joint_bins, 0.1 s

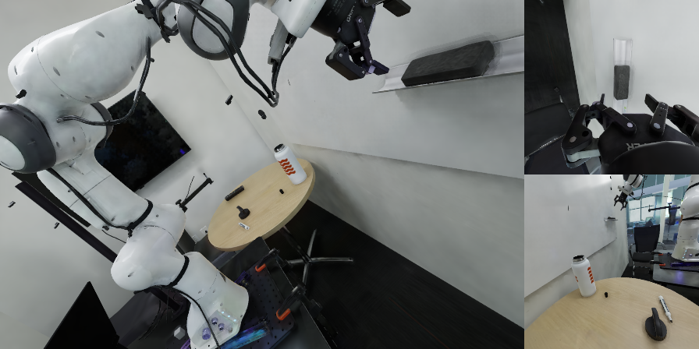R joints -25 -3 -7 -111 30 136 42, 597 -296 499, 61 4 -79, 79 -2 61, 87. Camera 260 -598 585, 12 92 -36, 77 -32 -55

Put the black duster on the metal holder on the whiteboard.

128 128 128 128 128 128 128 254
